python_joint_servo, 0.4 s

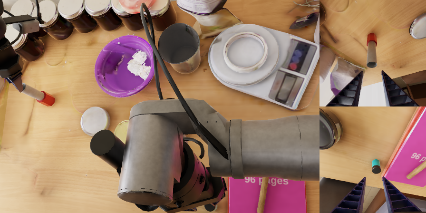R joints -58 -38 74 -121 -66 93 -16, 153 -96 69, -17 -6 -98, 34 -94 0, 37. L joints -78 55 -79 -61 90 94 98, 383 346 140, -29 19 -94, -54 -84 0, 40. Camera 163 -205 740, 26 30 -92, 9 -95 -28
right.servo_j([-1.010, -0.671, 1.295, -2.119, -1.152, 1.631, -0.274])
right.gripper.move(0.037)
left.servo_j([-1.367, 0.966, -1.378, -1.061, 1.575, 1.640, 1.714])
left.gripper.move(0.040)

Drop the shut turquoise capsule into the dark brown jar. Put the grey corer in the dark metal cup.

right.servo_j([-0.985, -0.682, 1.324, -2.095, -1.112, 1.596, -0.300])
right.gripper.move(0.036)
left.servo_j([-1.355, 0.970, -1.398, -1.121, 1.538, 1.601, 1.767])
